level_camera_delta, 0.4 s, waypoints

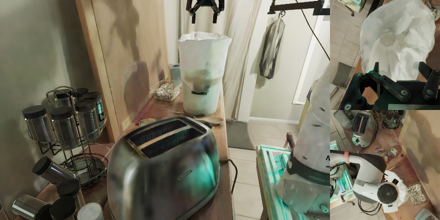R 158 25 855, -2 100 2, -97 -2 -24, 88. Camera 406, -1 43 90, 100 3 0

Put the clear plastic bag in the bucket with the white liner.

R496500504498500498501
